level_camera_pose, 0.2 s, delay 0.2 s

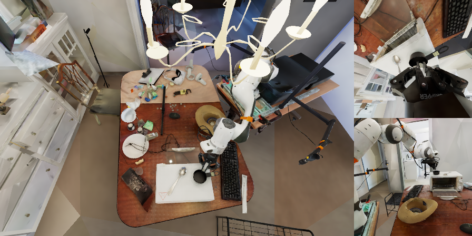R 165 912 230, -26 87 -41, 85 1 -53, 18. Camera 1195, 0 84 55, 100 0 0
R541728307474587459585501447018

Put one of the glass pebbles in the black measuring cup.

R536736301472587459585502447000
